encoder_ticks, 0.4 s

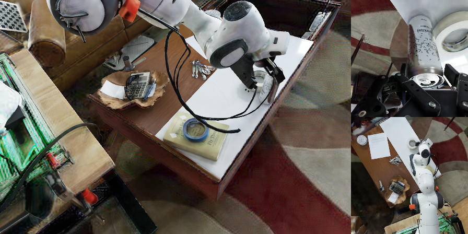R joints -19 97 -2 -41 7 172 -4, 778 -295 134, 50 -19 -85, 36 93 0, 70. Camera 153 -582 725, 32 52 -79, 77 -63 -10
1831,3153,2021,1578,2125,4003,1999,70

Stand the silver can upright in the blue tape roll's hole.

1830,3146,2023,1564,2124,4007,1995,70
